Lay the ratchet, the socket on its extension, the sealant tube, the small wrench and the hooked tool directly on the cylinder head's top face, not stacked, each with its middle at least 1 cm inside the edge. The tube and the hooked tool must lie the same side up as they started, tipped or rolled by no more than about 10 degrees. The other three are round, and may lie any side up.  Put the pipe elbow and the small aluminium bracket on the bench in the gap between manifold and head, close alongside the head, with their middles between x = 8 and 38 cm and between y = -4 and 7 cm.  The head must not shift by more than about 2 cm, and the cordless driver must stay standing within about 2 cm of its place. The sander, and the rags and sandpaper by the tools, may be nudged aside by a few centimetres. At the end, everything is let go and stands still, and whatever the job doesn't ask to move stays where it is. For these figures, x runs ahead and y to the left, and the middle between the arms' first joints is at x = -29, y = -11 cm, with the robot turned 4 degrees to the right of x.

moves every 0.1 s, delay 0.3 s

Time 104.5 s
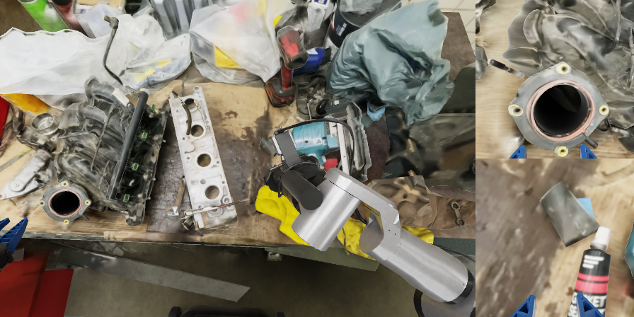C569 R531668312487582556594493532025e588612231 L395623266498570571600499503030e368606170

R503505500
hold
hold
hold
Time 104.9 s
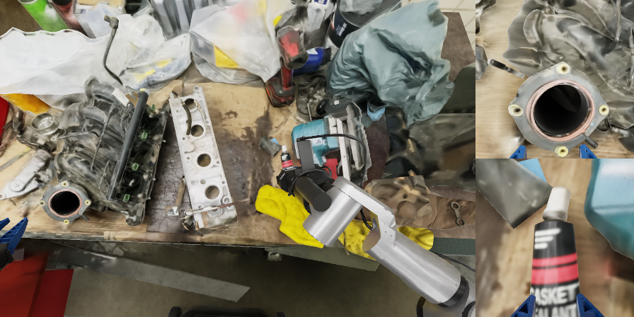C569 R538679313488582556598500521025e592619228 L395623266498570571600499503030e368606170

R500501500500500500523
R500503500500499500523
R500504501500499500513
R501505501
R500505502
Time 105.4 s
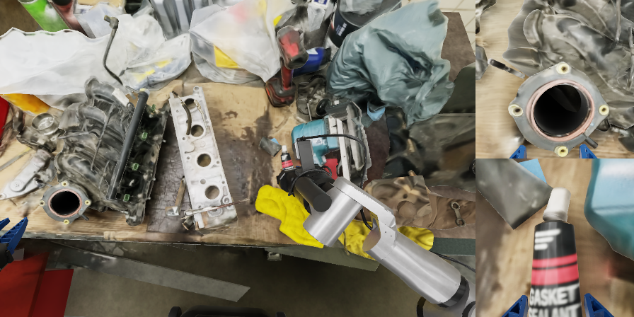C569 R538680313487582556598500522046e592619228 L395623266498570571600499503030e368606170

R500505501
R501505501
R501505501
R502506501
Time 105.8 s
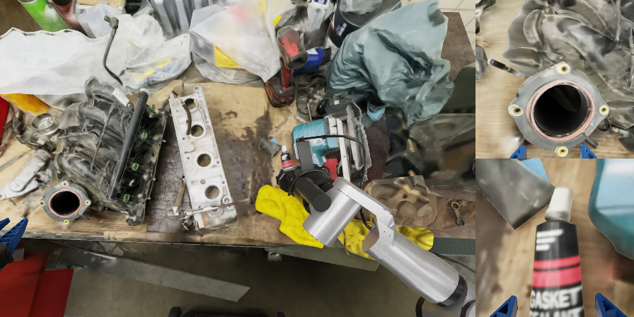C569 R537681313487582556597500522047e592620228 L395623266498570571600499503030e368606170

R502506501
R502506501
R500500500
R500500500
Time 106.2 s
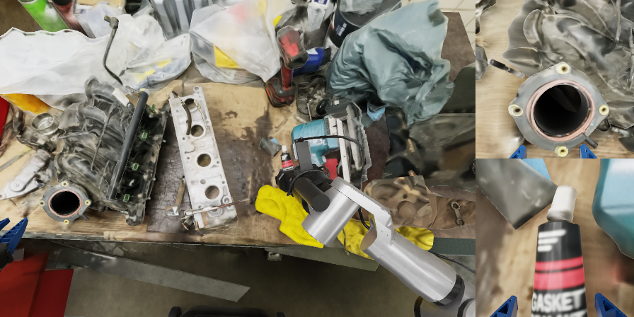C569 R537682314487581556597500523047e592620228 L395623266498570571600499503030e368606170

hold
hold
hold
R500502501
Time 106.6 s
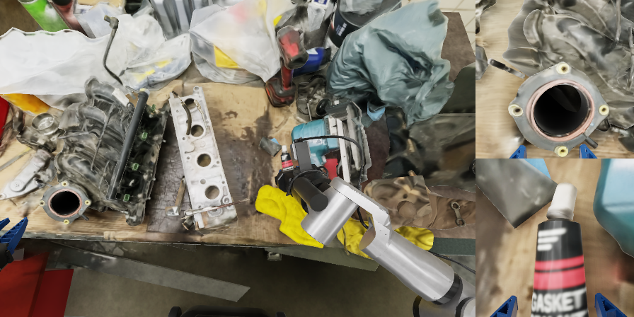C569 R537683313487582556597500522047e591620229 L395623266498570571600499503030e368606170

R501503501
R501504501
R501505501
R502504501
R502504501
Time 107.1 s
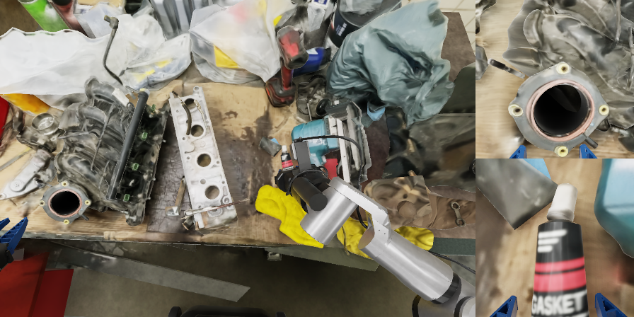C569 R537683314487582556597500522047e591621229 L395623266498570571600499503030e368606170

R503505501
R503506501
R504506501
R500500500
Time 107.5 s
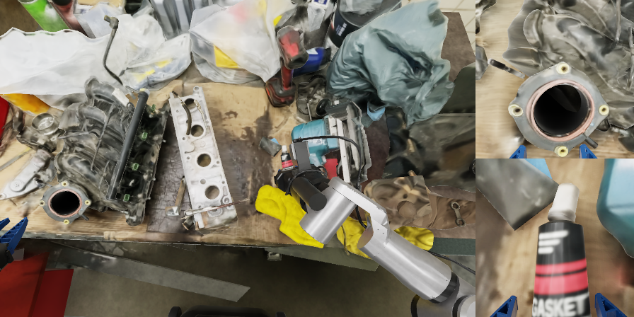C569 R536684314487581556597501522047e591621229 L395623266498570571600499503030e368606170

R500500500500500500500
hold
hold
hold
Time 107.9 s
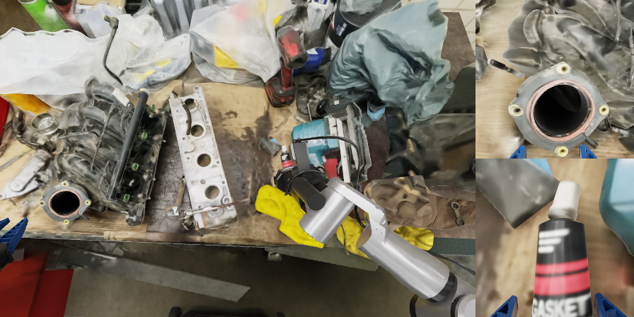C569 R536685314487582556597500522047e591622229 L395623266498570571600499503030e368606170

hold
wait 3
R500500500500500500460
R500500500500500500460
R500500500500500500466
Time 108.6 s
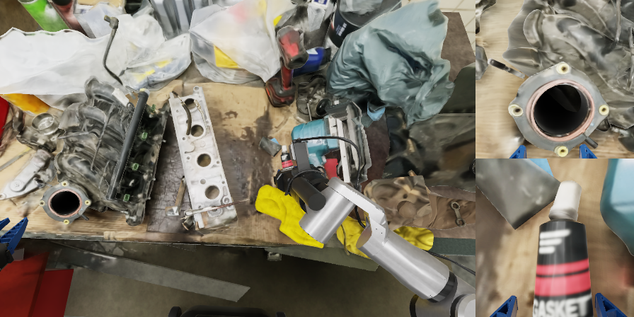C569 R536685314486582556597501523047e591622229 L395623266498570571600499503030e368606170

R500500500500500500474
R500500500500500500474
R500500500500500500474
R501499501
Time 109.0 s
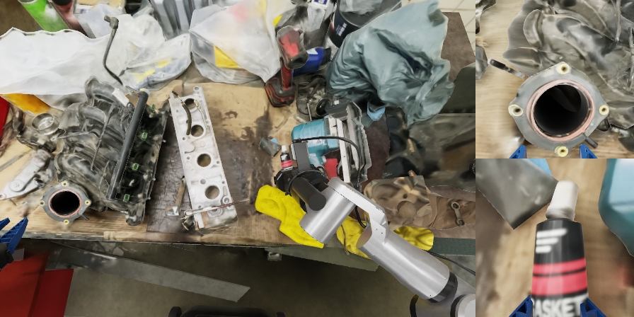C569 R536685314487582556597501522026e591622229 L395623266498570571600499503030e368606170

R503499501
R504498501500500499490
R503498501
R503499501
R503500501
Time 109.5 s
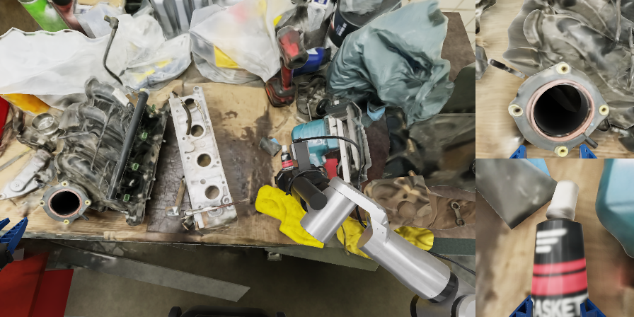C569 R537685314486582556597500523026e591622229 L395623266498570571600499503030e368606170

R503500501
R503500501
R503500501
R502500500
R502500500
R502500500
R502500500
R500498505
R497495510
R495496509
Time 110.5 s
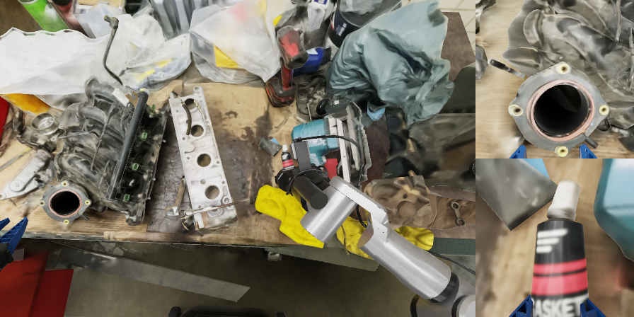C569 R537685315487582556597500523026e591621229 L395623266498570571600499503030e368606170

R491492505
R488489503
R483481501
R481477498
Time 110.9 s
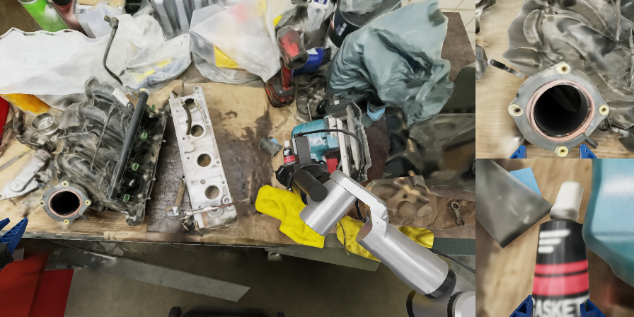C569 R538683318489582556598499522026e589621231 L395623266498570571600499503030e368606170

R472465494
R464456490
R458449491
R460449491
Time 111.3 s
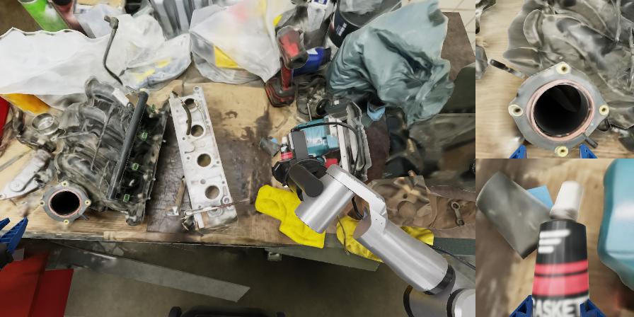C569 R533675317489583555598499521026e585617233 L395623266498570571600499503030e368606170

R461449491
R462449491
R461450490
R461450490
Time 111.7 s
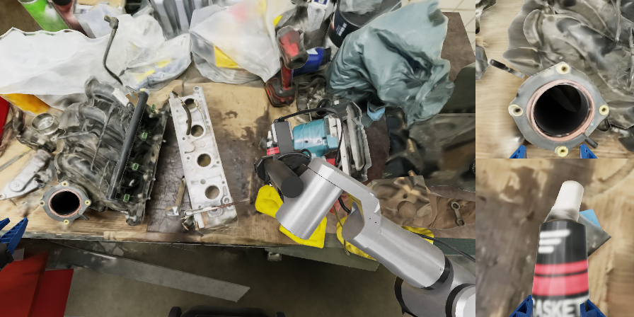C569 R519655313489582556598499522026e578609237 L395623266498570571600499503030e368606170

R474469494
R487488498
R497501499
R496501498
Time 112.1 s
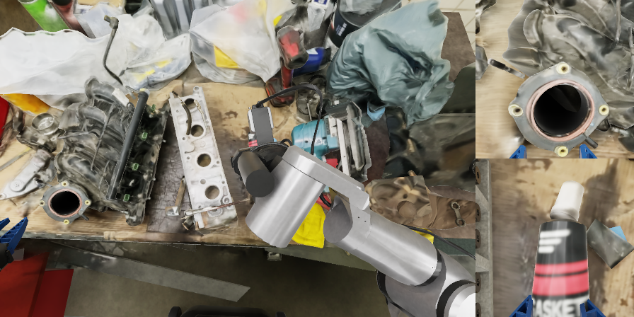C569 R507637310488582557597499522026e569601240 L395623266498570571600499503030e368606170

R496501498
R496501498
R496501499
R497501499
hold
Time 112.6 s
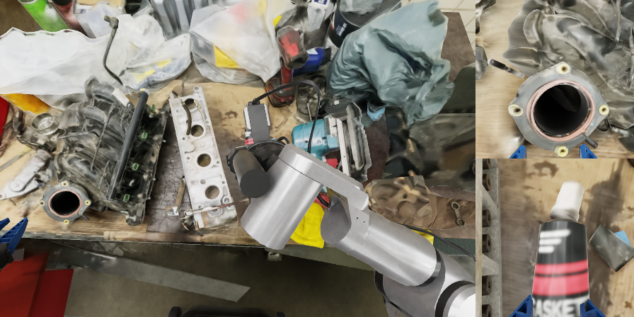C569 R507638310488582556598499522026e568600240 L395623266498570571600499503030e368606170

hold
hold
hold
R484505497499499500490e490500504
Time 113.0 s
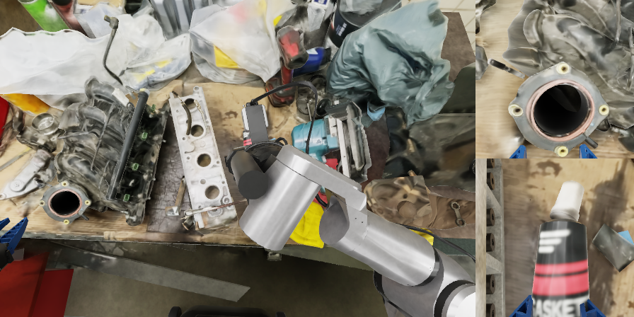C569 R506638310487582556597500523026e565600241 L395623266498570571600499503030e368606170

R449516487499497500490e468502510
R422524477500495500490e451503512
R433521476500494499490e458502508
R470509488501496499490e480500503
R494501499
R501499502
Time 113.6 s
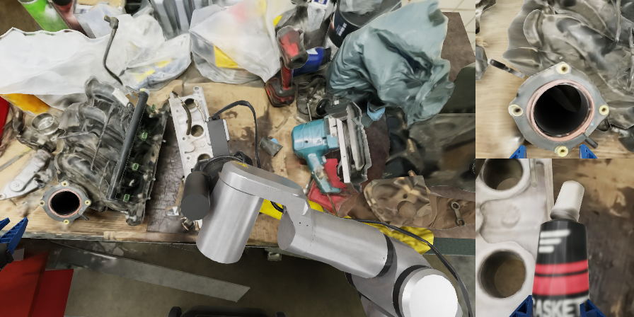C569 R482646303484582554596500528026e555601244 L395623266498570571600499503030e368606170

R502499501
R501499501
R501499501
hold
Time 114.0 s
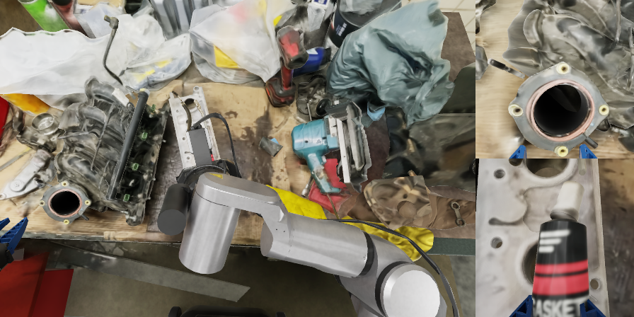C569 R481646302484582555596500529026e552601245 L395623266498570571600499503030e368606170

hold
R501501501
R501503501500499500490
R500504500
R500505500500498500490
R499505500
R500505500500498500490
R500505499500497500490
R501504499
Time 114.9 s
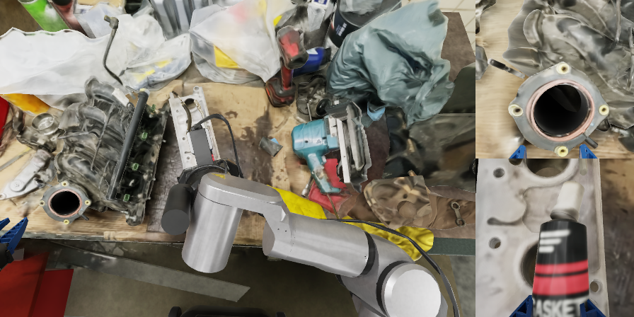C569 R481647303483582555595500530026e552602245 L395623266498570571600499503030e368606170

R500502499
hold
hold
hold
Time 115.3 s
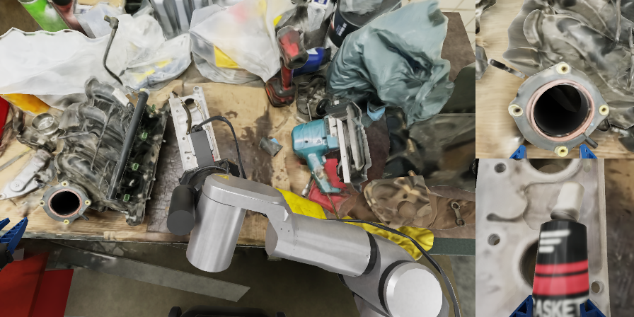C569 R481648303481581555595500532026e554603245 L395623266498570571600499503030e368606170

hold
hold
R500500500
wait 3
R500500500500500500514
R500500500500500500508
R500500500500500500506
hold
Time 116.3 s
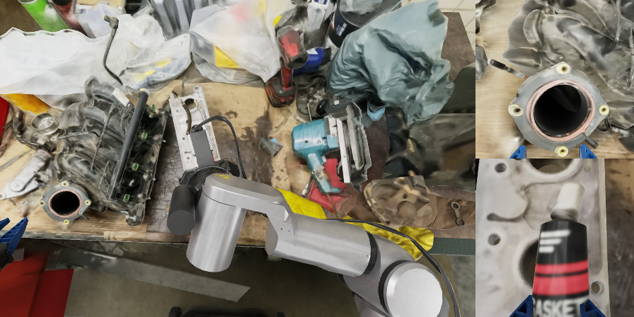C569 R481648303481582555594500533027e554603245 L395623266498570571600499503030e368606170

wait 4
R501487499
R502474497
R516465498500508498500
R530465499499515495500
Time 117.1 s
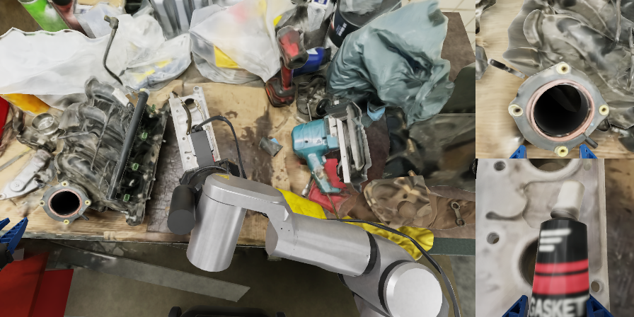C569 R481648302481582554594500533034e553602245 L395623266498570571600499503030e368606170

R519477500500510496500
R505490501500503499500
hold
hold
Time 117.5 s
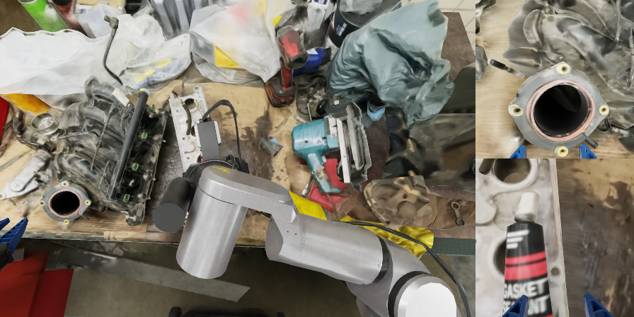C569 R489636301492583555598495521034e552596243 L395623266498570571600499503030e368606170

hold
hold
R512509501499505499500e505503500
R544530503497515495500e515509501
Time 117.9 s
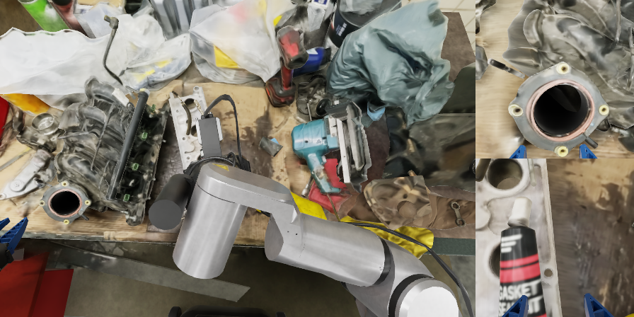C569 R489635301492583555598495520034e552595243 L395623266498570571600499503030e368606170

R583555501495527489500e528516501
R609569493493535485500e536521499
R614567481494536484500e537522497
R599553475496530486500e533519495
R564534479497518490500e522513495
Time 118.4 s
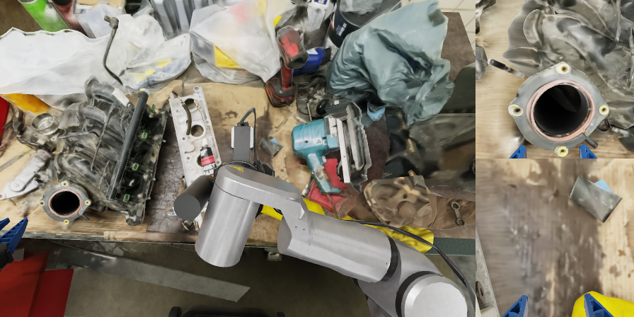C569 R517654300521586547598483486034e560599242 L395623266498570571600499503030e368606170

R527514490498507495500e509506498
R506504498
hold
hold
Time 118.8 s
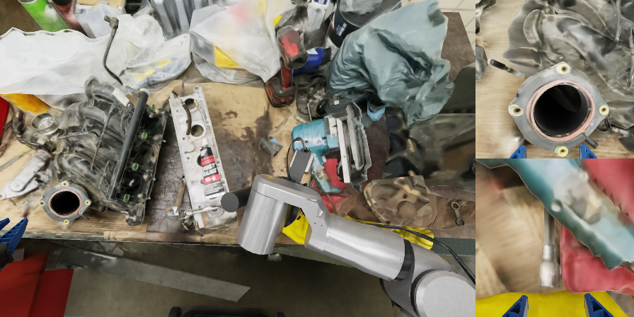C569 R544668293545583534587469460034e569605241 L395623266498570571600499503030e368606170

hold
R500503501e500498500
R499510503500499500500e498493499
R500518505e495487499
R505521506e493484498
R510520506e493482497
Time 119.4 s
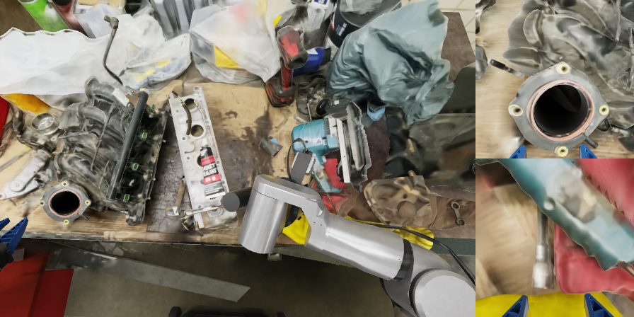C569 R544670293545583534587469461034e568603241 L395623266498570571600499503030e368606170

R512515506e494484497
R511508504501501499500e496489498
R505502502e498495499
hold
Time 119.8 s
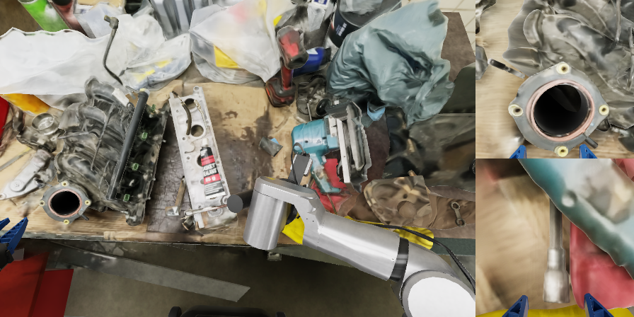C569 R547679295545583534587469461034e566599240 L395623266498570571600499503030e368606170

hold
hold
hold
R501498503
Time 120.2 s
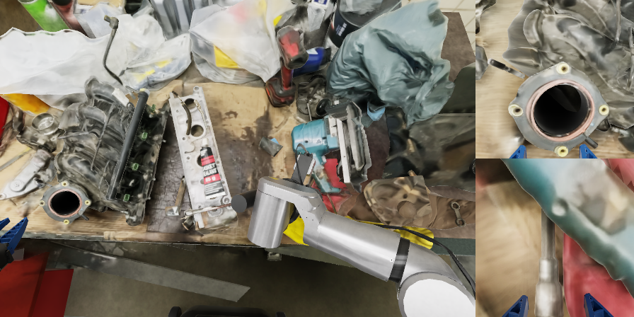C569 R548680296546582534586469460034e566597240 L395623266498570571600499503030e368606170

R501495507
R502494508
R502495507e504508501
R503495507e506509501
R506499503
R507499501
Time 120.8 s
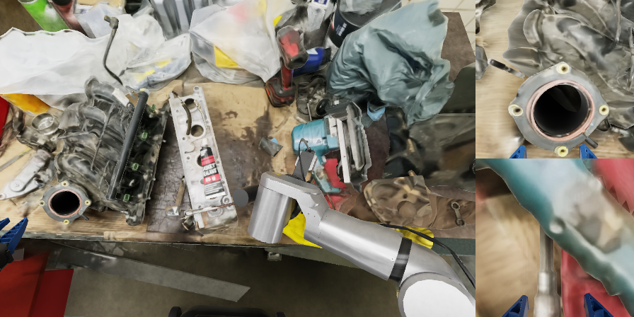C569 R549677299546582535586468461034e566597240 L395623266498570571600499503030e368606170

R508499500
R509499500
R509500500
R511500500
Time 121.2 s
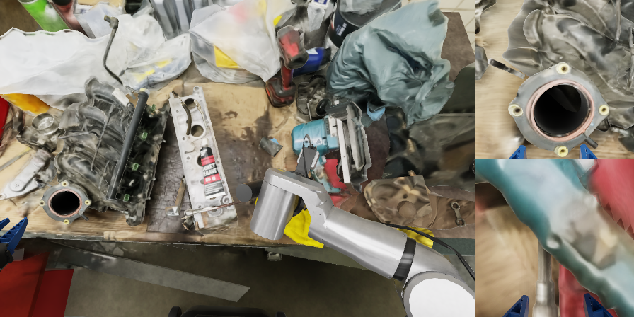C569 R550677299545582534587469461033e567598240 L395623266498570571600499503030e368606170

R513500500
R514500500
R515499500
R515499500
